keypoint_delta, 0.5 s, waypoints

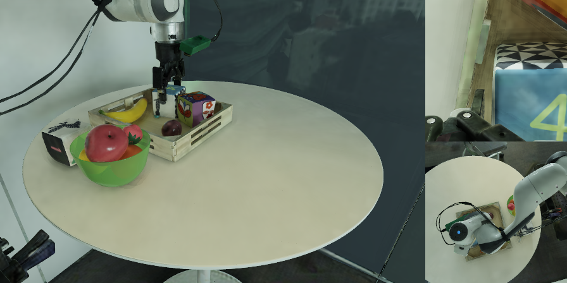R -122 310 831, 0 100 0, -36 0 -93, 88. Camera 368, 2 49 87, 100 -3 0

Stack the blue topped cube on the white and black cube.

R500498501481501450519501549
